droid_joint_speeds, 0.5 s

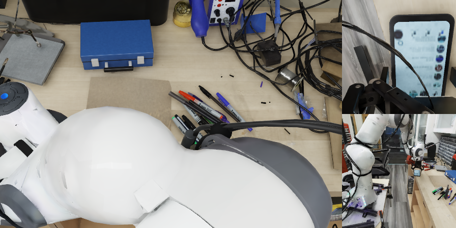R joints 39 37 3 -107 -4 144 149, 471 425 10, 0 -1 -100, 97 -26 0, 88. Camera 143 215 847, 52 -7 -85, -3 -100 6

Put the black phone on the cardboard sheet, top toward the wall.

[0.07, 0.00, -0.07, -0.01, 0.06, 0.03, -0.04, 0.00]
